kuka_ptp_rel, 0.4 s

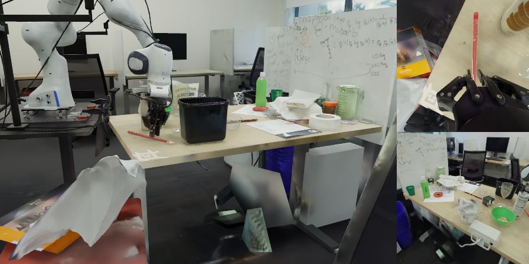R joints -36 41 -2 -112 1 143 4, 450 -349 29, -12 9 -99, 70 71 -2, 26. Camera 451 -1581 382, 14 95 -27, 99 -14 0

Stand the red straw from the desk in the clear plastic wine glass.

PTP_REL {A1 -0.23, A2 0.04, A3 0.22, A4 0.07, A5 -0.25, A6 0.06, A7 0.18}
GRIP(25.8)
